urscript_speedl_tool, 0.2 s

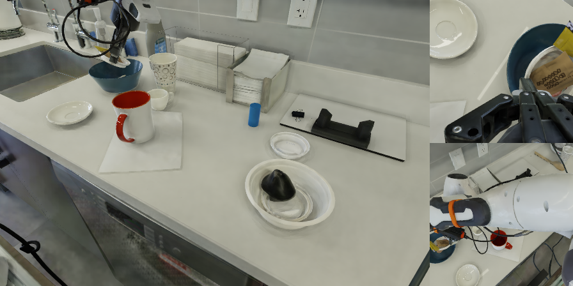R -300 267 727, -50 86 10, -3 -14 99, 2. Camera 396, 0 63 78, 100 0 0

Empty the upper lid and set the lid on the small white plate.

speedl(in_tool([-0.006, 0.003, -0.004, 0.04, -0.38, -0.09]), a=5)
rq_move(255)
